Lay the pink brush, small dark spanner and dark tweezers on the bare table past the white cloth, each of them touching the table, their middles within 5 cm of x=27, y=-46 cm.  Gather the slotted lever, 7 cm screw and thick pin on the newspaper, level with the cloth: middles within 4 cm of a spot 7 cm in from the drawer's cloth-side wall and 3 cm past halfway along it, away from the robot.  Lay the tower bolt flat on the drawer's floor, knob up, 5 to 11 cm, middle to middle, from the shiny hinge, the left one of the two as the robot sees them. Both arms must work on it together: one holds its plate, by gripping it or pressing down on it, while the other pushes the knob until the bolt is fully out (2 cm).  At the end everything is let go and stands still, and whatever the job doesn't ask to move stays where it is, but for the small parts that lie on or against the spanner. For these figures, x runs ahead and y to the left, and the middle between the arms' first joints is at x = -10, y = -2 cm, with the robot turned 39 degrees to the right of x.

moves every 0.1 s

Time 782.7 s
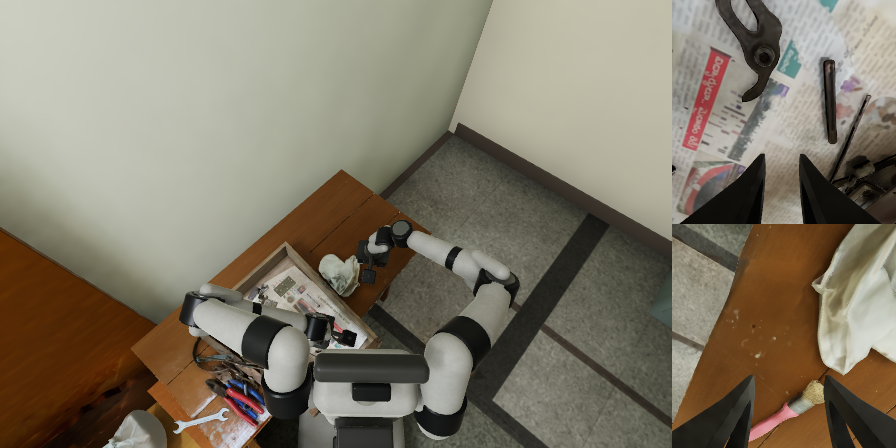C559 R530781381499600500402499521043e593696328 L489798324501600503473503404021e426696315

L510510465496487500500
L507516478497494499500
L502512488498498500500
L500503498
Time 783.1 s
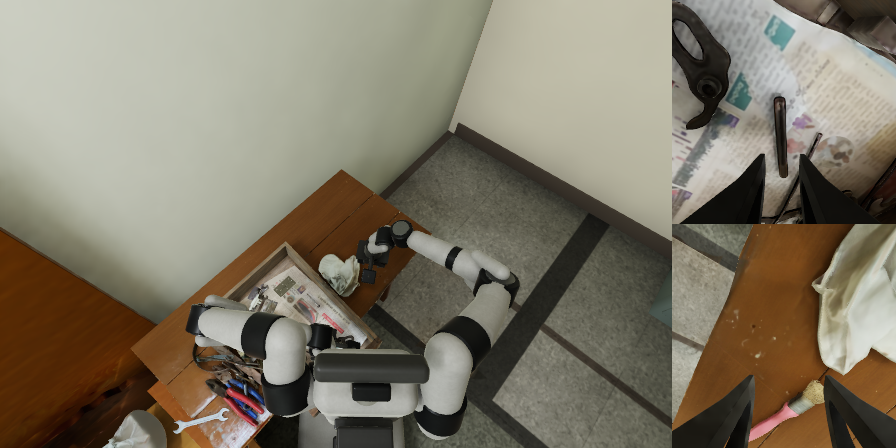C559 R530781381499600500402499521043e593696328 L491803314501600499485500401021e426708313

hold
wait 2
L501504500500498500500
L501509500
L500511498499498500500
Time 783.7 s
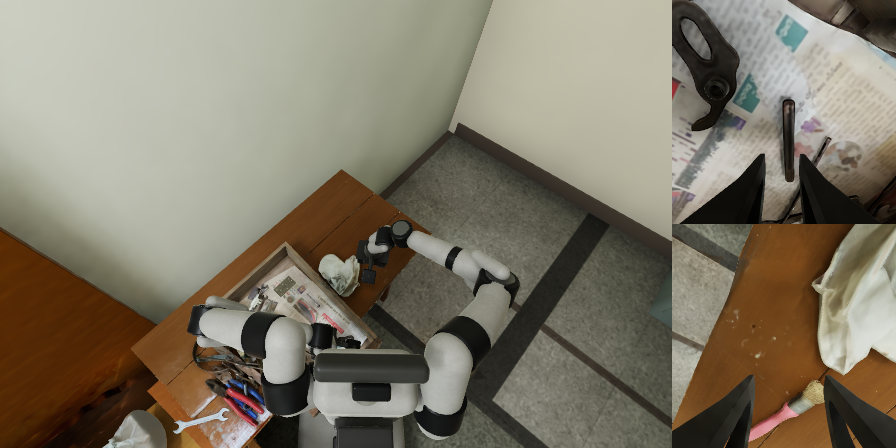C559 R530781381499600500402499521043e593696328 L492804316500600501486501401021e426710313

L500508497
L501506499
L501506499
L501506500
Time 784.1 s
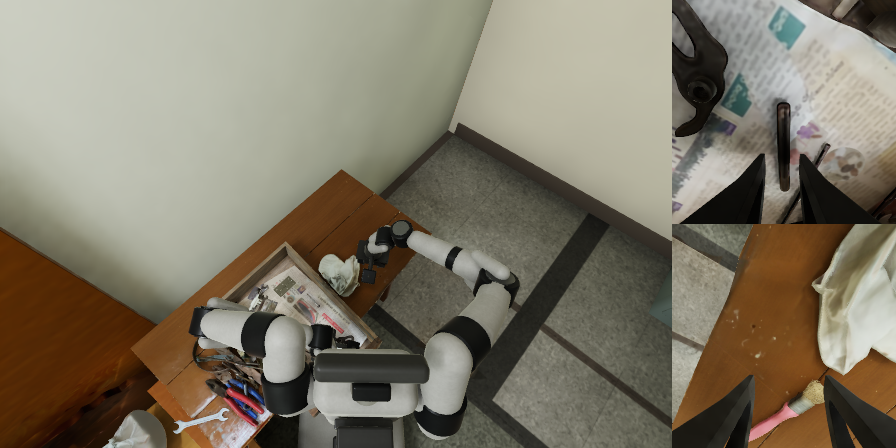C559 R530781381499600500402499521043e593696328 L491807315499600500488500401021e426712313

L502506500e503500504
L502506500e504500505
L502504499
L501501499
